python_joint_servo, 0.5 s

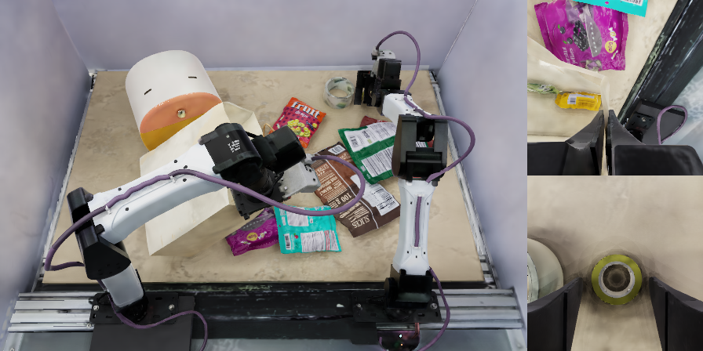R joints -3 144 110 -3 0 0, 642 -335 19, 78 -4 -62, -5 -100 0, 67. L joints -63 99 106 -84 -2 8, 155 28 241, 13 -18 -97, -94 -32 -6, 2. Camera -171 0 972, 48 0 -87, -1 -100 0
right.servo_j([-0.047, 2.517, 1.925, -0.061, 0.000, 0.004])
right.gripper.move(0.067)
left.servo_j([-1.104, 1.722, 1.843, -1.466, -0.035, 0.148])
left.gripper.move(0.002)

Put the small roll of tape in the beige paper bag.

right.servo_j([-0.047, 2.527, 1.938, -0.049, -0.001, 0.004])
right.gripper.move(0.046)
left.gripper.move(0.000)
